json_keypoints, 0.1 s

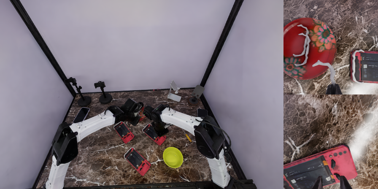R 307 -148 57, 6 -12 -99, -91 -42 0, 24. L 395 4 97, 40 -34 -85, -65 -76 0, 5. Camera -63 -41 826, 68 0 -73, -3 -100 -3
{"right": {"points": [299.9, -133.2, 175.8, 326.7, -138.4, 56.8, 286.4, -157.2, 56.9]}, "left": {"points": [346.7, 45.4, 198.5, 386.7, -5.6, 96.7, 403.0, 13.7, 96.6]}}

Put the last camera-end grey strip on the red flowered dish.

{"right": {"points": [300.8, -138.1, 157.4, 326.7, -144.0, 38.2, 286.5, -163.3, 38.8]}, "left": {"points": [401.4, 31.7, 186.0, 445.3, -21.5, 87.3, 458.8, -6.7, 87.4]}}
